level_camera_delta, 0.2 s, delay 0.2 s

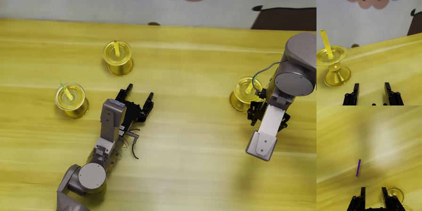R 242 879 259, 0 99 -12, -89 5 45, 32. L -47 937 359, 41 23 88, 91 -2 -42, 51. Camera 971, 0 94 33, 100 0 0

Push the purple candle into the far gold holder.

R537546480471515523501 L447491526499464502501
